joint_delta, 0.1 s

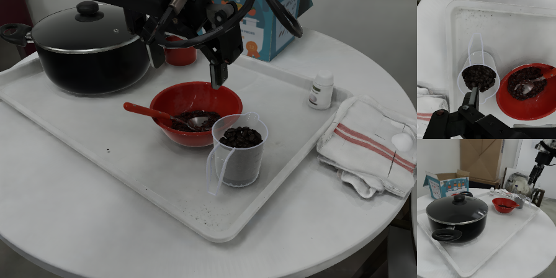R joints -39 21 19 -134 -5 162 -31, 529 -166 189, 16 4 -99, -23 97 0, 88. Camera 275 -475 418, 52 56 -64, 73 -68 0

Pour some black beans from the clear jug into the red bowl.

R400609523525477595400500
